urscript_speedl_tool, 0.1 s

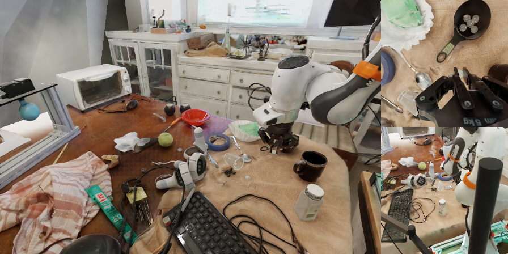R 308 442 566, 14 97 21, 85 0 -53, 17. Camera 506, -1 52 86, 100 1 0

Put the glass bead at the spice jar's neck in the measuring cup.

speedl(in_tool([0.081, 0.014, 0.014, 0.00, 0.00, 0.00]), a=5)
rq_move(255)
